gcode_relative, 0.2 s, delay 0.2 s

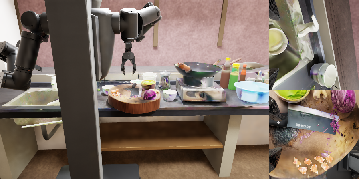R 378 -223 194, -28 -1 -96, -5 100 1, 55. L 374 443 231, 76 -30 -58, -37 -93 -1, 92. Camera -950 -219 518, 95 -3 -32, -4 -100 0

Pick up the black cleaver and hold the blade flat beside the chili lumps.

T1 G91 G1 X1.3 Y-9.4 Z-25.2 A-0.2 B0.6 C0.7 S46.2
